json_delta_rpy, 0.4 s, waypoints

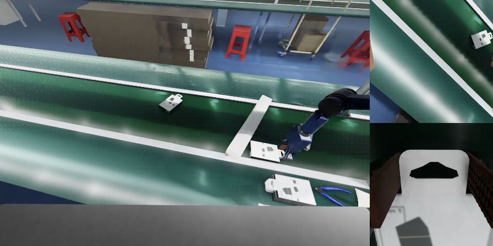R 381 -479 13, 0 -1 -100, -98 22 0, 44. L 282 482 678, 56 0 -83, 46 -83 31, 75. Base. Camera 23 -1 684, 64 0 -77, 1 -100 0

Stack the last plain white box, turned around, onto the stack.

{"right": {"rotation": {"roll": 0.1, "pitch": 0.0, "yaw": -0.1}, "grip": 0.50}, "left": {"position": {"x": 0.2, "y": -0.1, "z": 0.2}}}
